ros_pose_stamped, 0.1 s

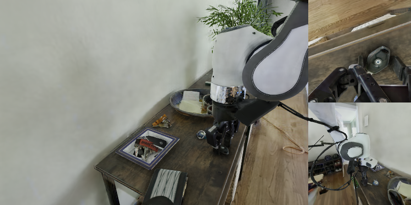R 475 -19 15, -1 0 -100, 35 94 0, 50. Camera 380 452 396, 53 -73 -43, -83 -56 -8
pose: {position: {x: 0.4750, y: -0.0187, z: 0.0149}, orientation: {x: -0.178, y: -0.984, z: 0.002, w: 0.004}}
gripper: {position: 0.0502}

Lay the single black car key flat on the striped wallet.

pose: {position: {x: 0.4743, y: -0.0192, z: 0.0156}, orientation: {x: -0.178, y: -0.984, z: 0.001, w: 0.003}}
gripper: {position: 0.0461}
